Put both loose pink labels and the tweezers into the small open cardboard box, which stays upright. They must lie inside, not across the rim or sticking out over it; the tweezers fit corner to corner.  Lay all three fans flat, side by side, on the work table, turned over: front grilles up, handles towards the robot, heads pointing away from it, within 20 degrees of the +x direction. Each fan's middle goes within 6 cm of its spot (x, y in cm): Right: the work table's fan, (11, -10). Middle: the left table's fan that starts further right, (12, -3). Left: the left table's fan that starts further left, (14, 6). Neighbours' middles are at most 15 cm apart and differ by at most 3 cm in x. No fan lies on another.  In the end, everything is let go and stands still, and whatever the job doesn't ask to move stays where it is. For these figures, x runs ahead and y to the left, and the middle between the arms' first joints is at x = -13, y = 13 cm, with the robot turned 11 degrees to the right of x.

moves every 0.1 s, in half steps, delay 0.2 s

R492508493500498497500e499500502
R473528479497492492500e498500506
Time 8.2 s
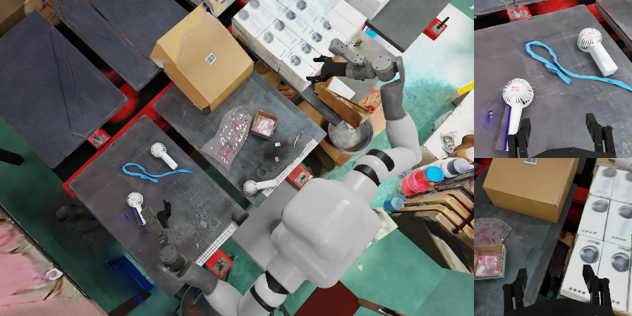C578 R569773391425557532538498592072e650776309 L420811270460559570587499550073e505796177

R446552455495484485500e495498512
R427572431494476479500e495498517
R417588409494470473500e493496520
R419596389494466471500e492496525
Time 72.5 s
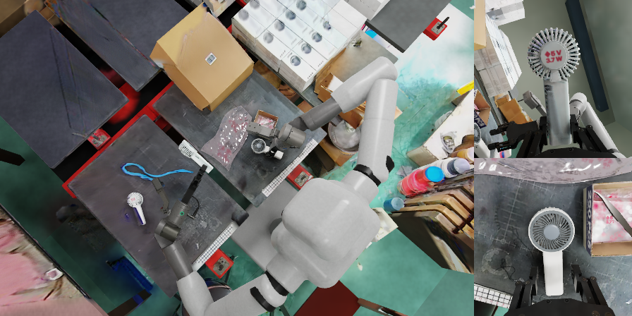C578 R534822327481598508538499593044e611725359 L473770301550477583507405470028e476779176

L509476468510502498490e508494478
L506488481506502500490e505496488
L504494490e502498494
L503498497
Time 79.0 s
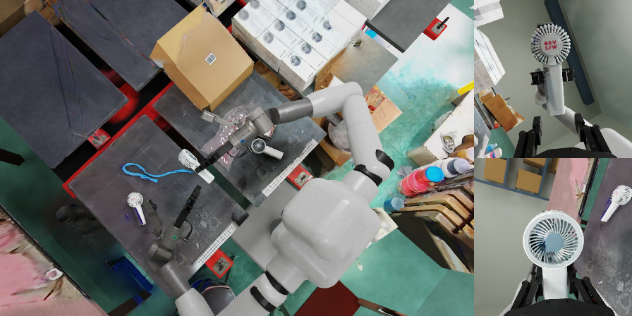C578 R466760293420521444495591540028e596756354 L468767280552467579504409460044e479774166

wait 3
L499512504496498505500e498498499
L504544514481500518500e493492499
L503590521466500536500e486484501
L489622519455498554500e477478501
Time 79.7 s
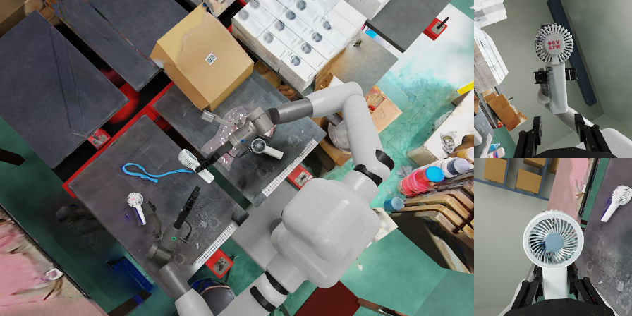C578 R466760293420521444495591540028e596756354 L467770281552472581508407463044e479774166

L459648507445496569500e475472502
L421656487440492578500e472466502
L378646463439488585500e473462500
L344620441440486586500e474462499
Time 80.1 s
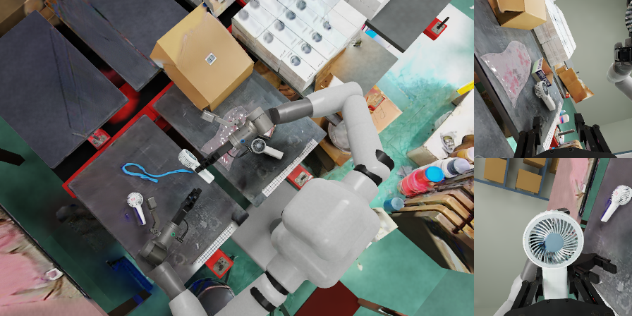C578 R466760293420521444495591540028e596756354 L461799283550526583548412499044e475769166

L321580428447486584500e477462499
L319538424456486578500e480466498
L336506426462486568500e486470498
L371486440472488553500e490476496
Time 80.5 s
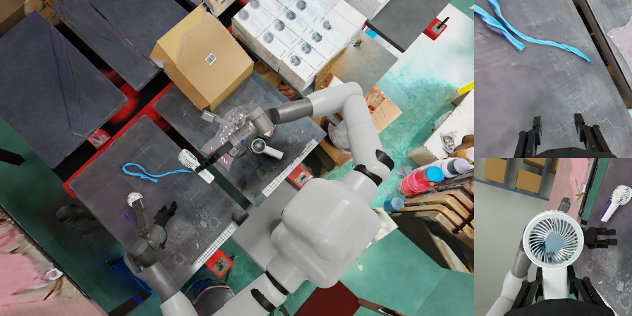C578 R466760293420521444495591540028e596756354 L428822269508577563587464534044e470762165

L426484467484494531500e493486499
L474492490495498512500e497494500
hold
hold
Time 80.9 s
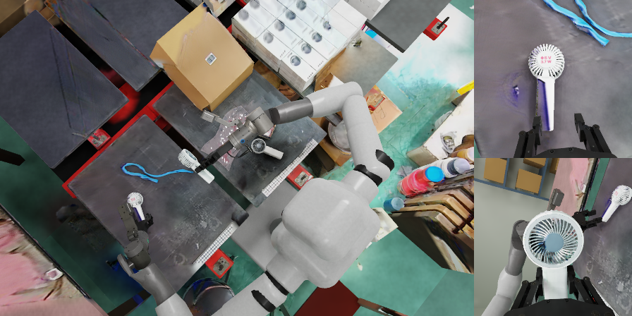C578 R466760293420521444495591540028e596756354 L405821259478585548590499544044e468758165

hold
hold
R502512494503500497490e499498502
R510546482513498488490e495488503
R526590467527494476490e491478508
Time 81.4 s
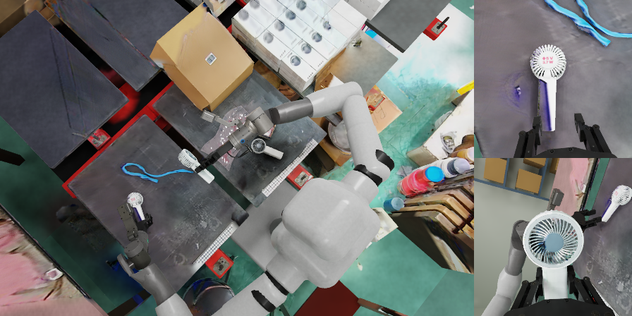C578 R466760293420521444495591540028e596756354 L405821258477585548590500544044e468757165

R547626464539494465490e486468509
R571652474547494459490e484458512
R593664494554494454490e484450512
R616664525561494452490e485446511
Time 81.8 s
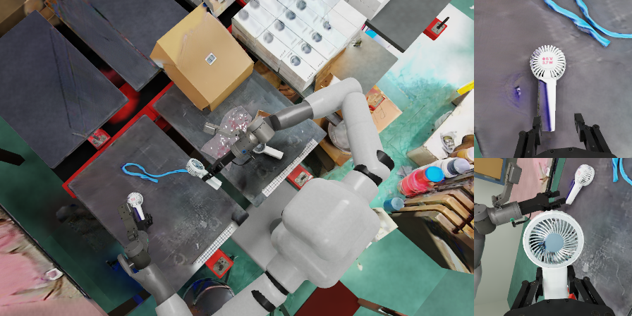C578 R473782289428549450512579560028e594751356 L405821259477585548590500544044e468757165

R631648551563496452490e486446509
R637622572561498455490e488446508
R633592582557498459490e492450506
R617562582549498466490e495458503
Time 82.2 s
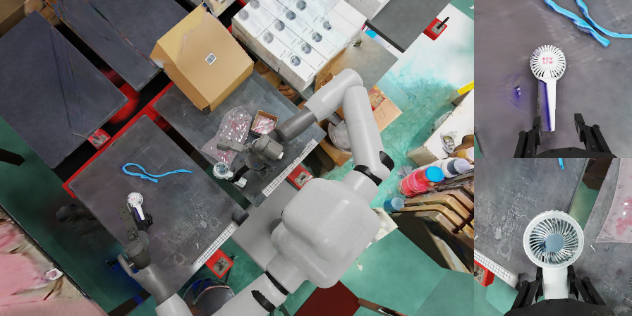C578 R493811295449583475531544584028e592742358 L405821259477585548590500544044e468757165

R589536565535500475490e497466503
R555518540520500486490e499478502
R525508514508498494490e500492500
R507502504
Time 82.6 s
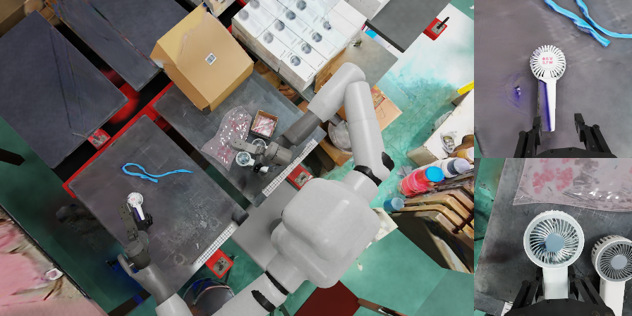C578 R517825311472596507537504593028e591733359 L405821259477585548590500544044e468757165

hold
hold
hold
L493510499500506500500
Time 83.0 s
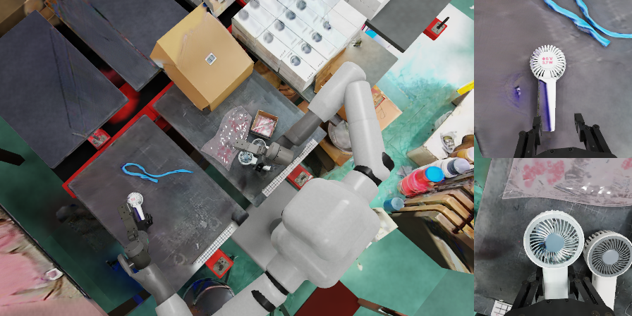C578 R520826313474596510537500593028e591732359 L405821259477585548590500544044e468757165

L484518497500512500500
L477520493498514499500
L476520495498514499500
L483512498500508500500
R504510498 L493516499
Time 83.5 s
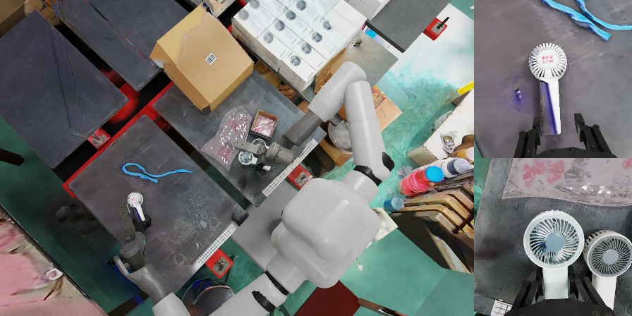C578 R520826313474596510537500593028e591732359 L402824258482585550594500535044e466757166

R510520495 L497524500
R514526493 L498532499
R515526492 L498532499
R511520494 L497524497
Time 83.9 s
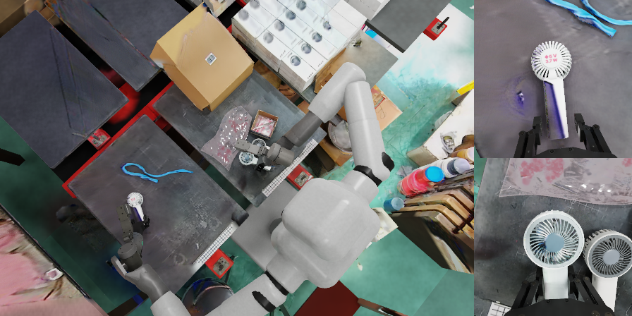C578 R521828313474596511536500593028e591733359 L401828258483585550594500533044e466757168

R507518495 L498518499
R503518497 L498516499
R501514498500502500517 L500512500500498500472
R501506498500502500517 L498506499500498500472
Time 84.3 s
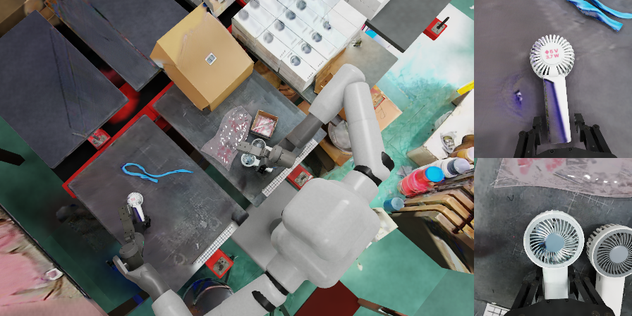C578 R522832313474596510536500593028e591735359 L401832258483585550594500533044e466759169

R500502500500500500513 L500500500500500500482
L500500503500500500488
L500500503500500500488
L500500503500500500488
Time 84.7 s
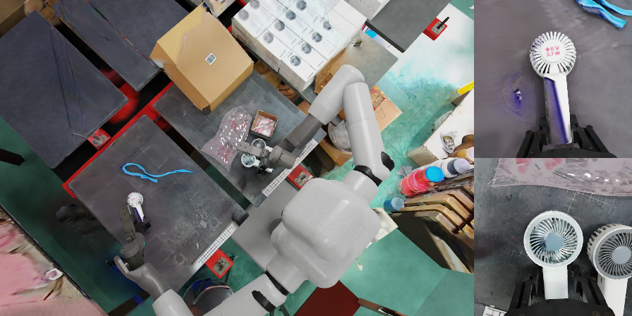C578 R522833313474596511537500593044e591736359 L400833258482585550594500534028e466759169

hold
R498490499 L500488500
R497478500 L500478500
R493468502 L497470500
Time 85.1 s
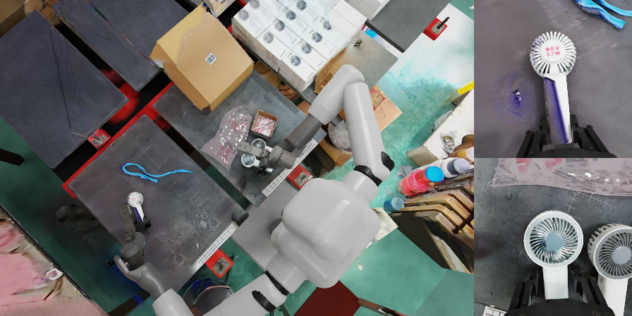C578 R523833312474596510537500593044e591735359 L401833258482585550594500534028e466759169

R492466503 L496468502
R490466502 L497468503
R490468502 L497468503
R493468502 L499468502
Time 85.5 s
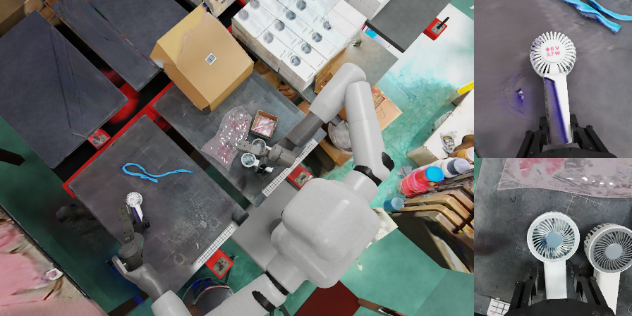C578 R522828313475596510537500593044e591733359 L401829257482585549594500534028e466758168

R493472502 L499472502
R496482502 L499474502
R497492500 L499476502
L497476503
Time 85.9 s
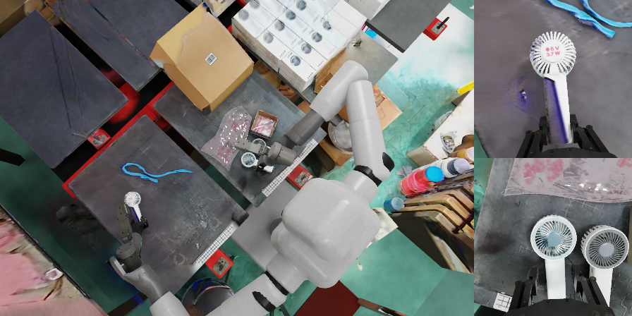C578 R521823313474596510537500593044e592731359 L401824257482585549594500534028e466756167

L499478504
L499480502
L499482502e495482496
L499484502e495482496
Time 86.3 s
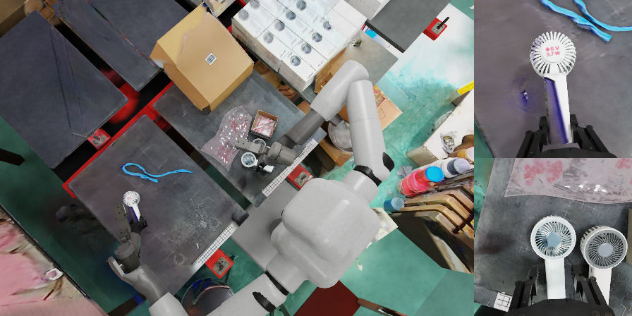C578 R521822313474596510537500593044e592730359 L401820258482585549594500534028e465755167

L497486500
L499488502
L500488500
L500488500
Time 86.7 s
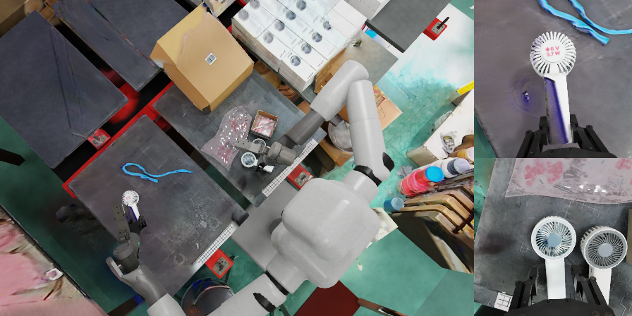C578 R521822313474596510537500593044e592730359 L401818258482585550594500534028e465752167

L499488502
L499486502
L499486502
L499486502
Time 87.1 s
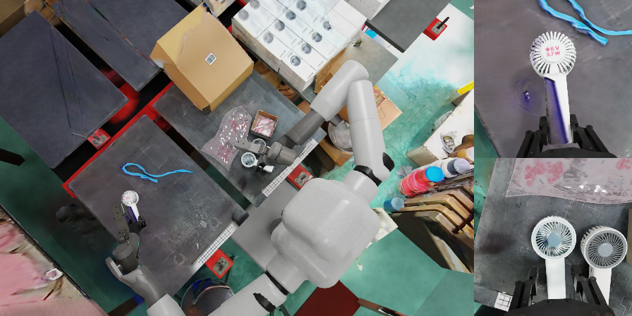C578 R521822313474596510537500593044e592730359 L401817258482585550594500534028e465752166

L499486502
L499486502
L499486502
L499488502
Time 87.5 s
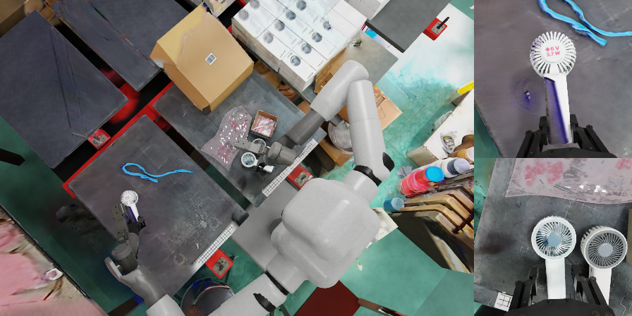C578 R521822313474596510537500593044e592730359 L401815258482585549594500534028e464751166

L499492502e497486497
L499494502e497488497
L498496499
hold
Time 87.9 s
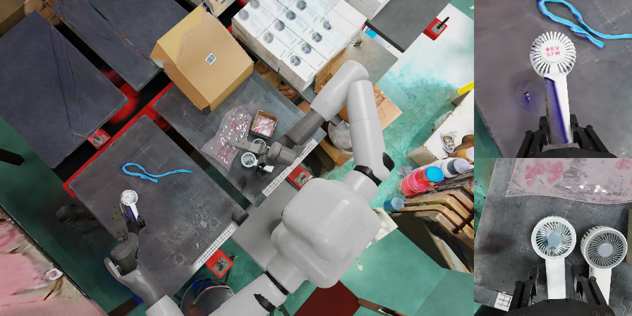C578 R521822313474596510537500593044e592730359 L401814258483585550594499534028e464750166

hold
hold
hold
hold
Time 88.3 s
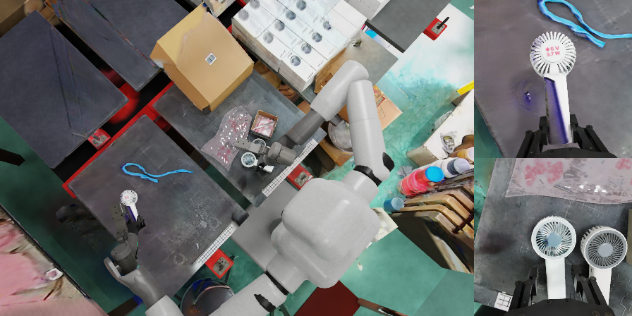C578 R521822313474596510537500593044e592730359 L401813258482585550594500534028e464750166

L512504508501502496490e500504503
L546518527507504483490e500514506
L594534553518506465490e505530510
L639540572525508447490e508544512
L674532581530510433490e514556515
L695510583536510423490e522566514
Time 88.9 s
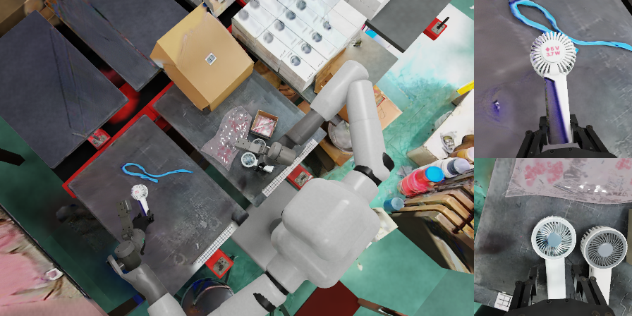C578 R521822313474596510537500593044e592730359 L410816263494583556594486531028e464752167

L698480578541506414490e533574511
L683450564544504411490e544576507
L653424547545500409490e554574502
L615404529547494410490e562570499
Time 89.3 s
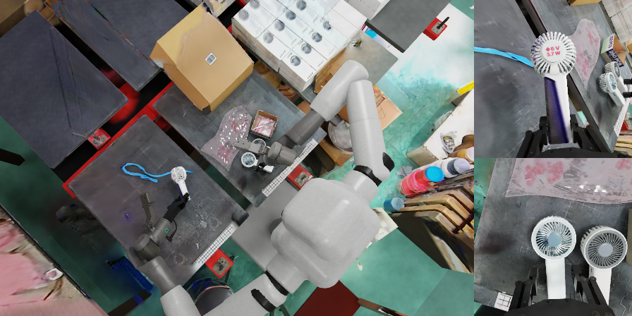C578 R521822313474596510537500593044e592730359 L448816281538556574572432515028e469765169

L574398509545490415490e569562494
L538402490544488422490e569554491
L507416477539486431490e566544491
L487436470532486445490e559532490
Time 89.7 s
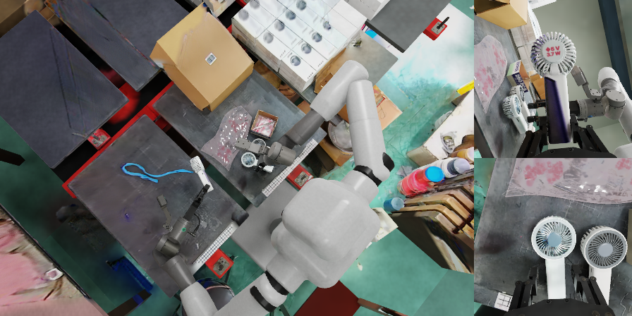C578 R521822313474596510537500593044e592730359 L474794288552490585510402482028e482780169

L481456470524488460490e546522493
L486476480514492475490e529512494
L495492490506496490490e514504496
L500498497
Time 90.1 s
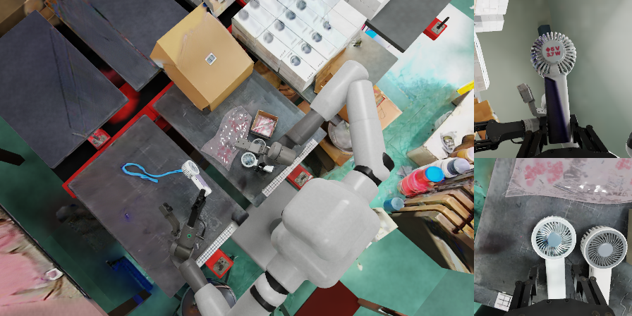C578 R521822313474596510537500593044e592730359 L471781283534456583479410461028e492786168

hold
hold
hold
R491498486493502505500e503506500
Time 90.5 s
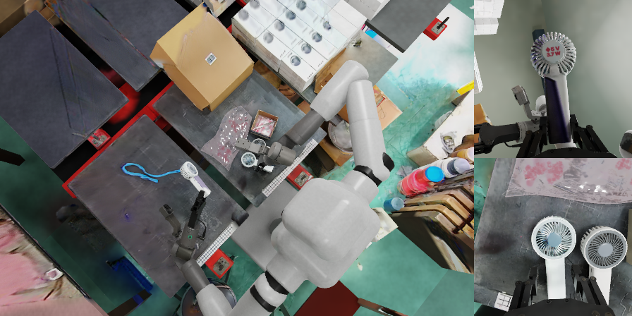C578 R521822313474596510537500593044e592731359 L471781282532454583477412459028e493786168

R458486450477508517500e506522500
R420466412458514533500e510544498
R388436391442520545500e517562496
R371400398433526555500e524572491
R366370431433530561500e529574488
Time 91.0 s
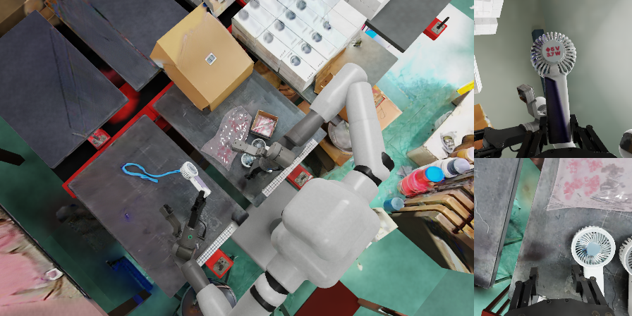C578 R508816300458590492541527587044e593736359 L471781282532454582477412459028e493786168

R382356471439532558500e532570485
R404360509448530553500e533560484
R434386530462526544500e529546485
R465432531478518526500e519528490
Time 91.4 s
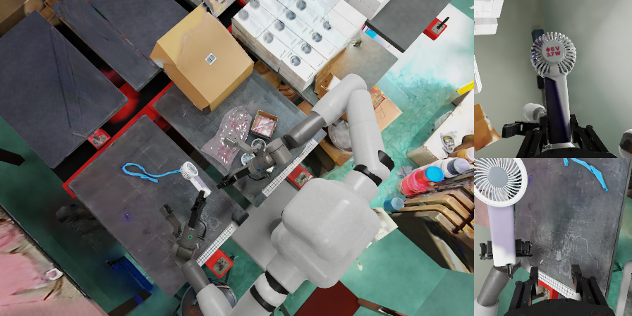C578 R482788287421554470532577555044e598749357 L471781282532453582477412459028e493786168

R487476515492508509500e510514495
R496498507
R499504504
R499502504
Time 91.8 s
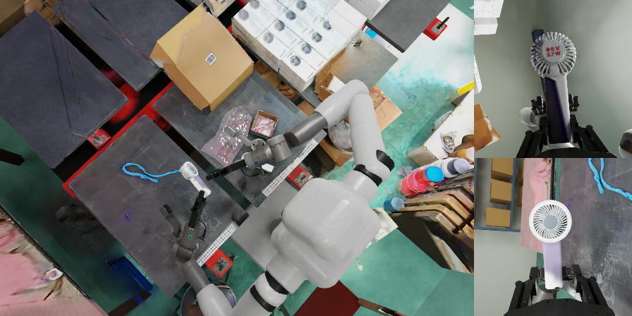C578 R476775291411536472523588541044e601755355 L471781282532453582477412459028e493786168

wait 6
R483506495e484508497
R449518482e444522491
R424528465497498500500e415530481
R435526465e426522481
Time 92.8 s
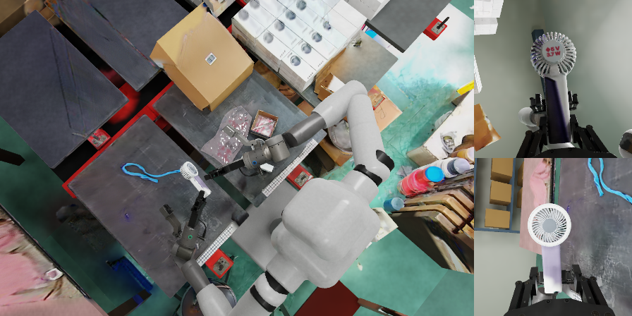C578 R474776291411536472523588541044e600755355 L471781282532453583477412459028e493786168

R469514481e463510491
R492502493
hold
hold
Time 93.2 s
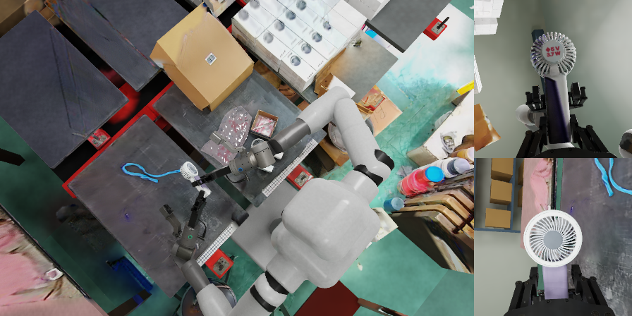C578 R463780286411536471523589540044e588760352 L471781282532453583477412459028e493786168

hold
R500500497500500500472
R501500498500500500472
R501500498500500500482
R501500498500500500488
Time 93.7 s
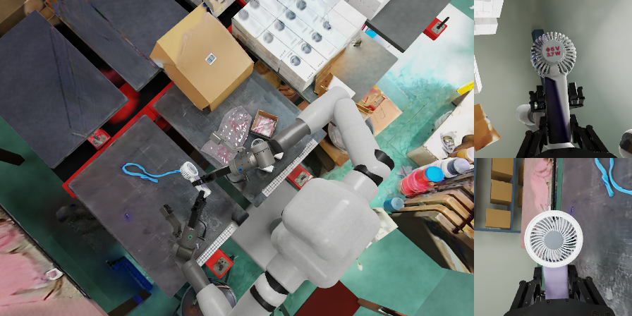C578 R463780286411536471523589540031e587760352 L471781282532453582477412459028e493786168

R501500498500500500488
R501500498500500500488
L500500500500500500517
L500500500500500500517
R500500500 L500500500500500500513
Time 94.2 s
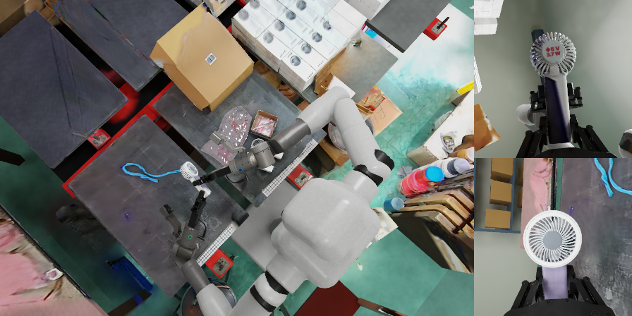C578 R463780286411536472523589540028e587760352 L471781282532453582477412459028e493786168

hold
hold
hold
hold
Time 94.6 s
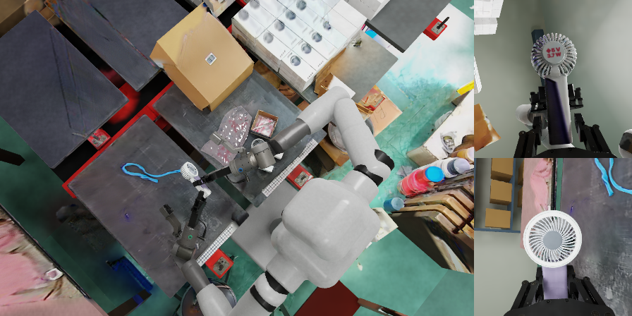C578 R463780286411536471523589540028e587760352 L471781282532453582477412459044e493786168

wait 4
L497506495e500498497
L489516477e498494493
L480528456e496488486
L475534444e497484482
L477530445e499486483
L485520463e499490489
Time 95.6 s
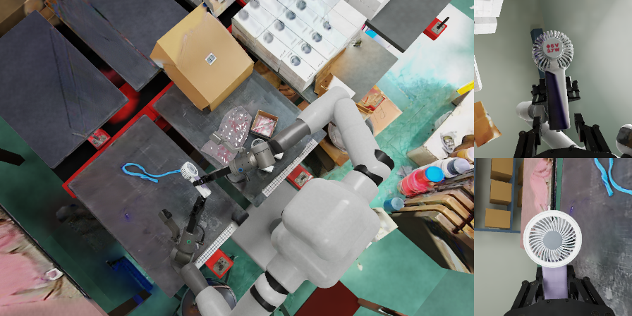C578 R463780286411536472523589540028e587760352 L469784276532453582477412458044e493785166

L492508485e498494493
L497502495
hold
hold
